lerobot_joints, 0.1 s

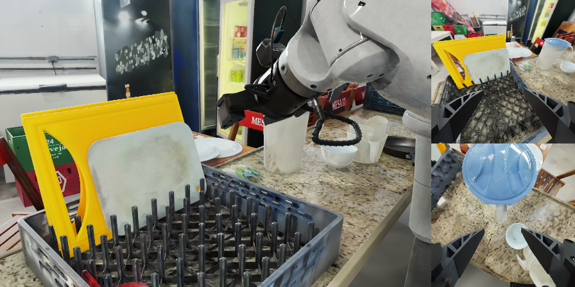R joints -92 54 101 -120 137 51 3, 368 -209 260, 30 17 -94, 48 -88 0, 76. L joints -8 51 -20 -125 -69 49 -57, 254 411 316, 75 -31 -58, -38 -93 0, 90. Camera -83 866 460, 64 -71 -31, -74 -67 1
{"right_j1.pos": -92.2, "right_j2.pos": 53.5, "right_j3.pos": 100.6, "right_j4.pos": -119.6, "right_j5.pos": 137.4, "right_j6.pos": 51.3, "right_j7.pos": 3.1, "right_grip.pos": 84, "left_j1.pos": -8.1, "left_j2.pos": 51.1, "left_j3.pos": -20.2, "left_j4.pos": -125.1, "left_j5.pos": -68.5, "left_j6.pos": 49.0, "left_j7.pos": -56.6, "left_grip.pos": 100}

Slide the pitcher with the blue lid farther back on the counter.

{"right_j1.pos": -94.4, "right_j2.pos": 54.0, "right_j3.pos": 100.7, "right_j4.pos": -119.9, "right_j5.pos": 137.7, "right_j6.pos": 48.8, "right_j7.pos": 1.9, "right_grip.pos": 83, "left_j1.pos": -8.1, "left_j2.pos": 51.1, "left_j3.pos": -20.2, "left_j4.pos": -125.1, "left_j5.pos": -68.5, "left_j6.pos": 49.0, "left_j7.pos": -56.6, "left_grip.pos": 100}
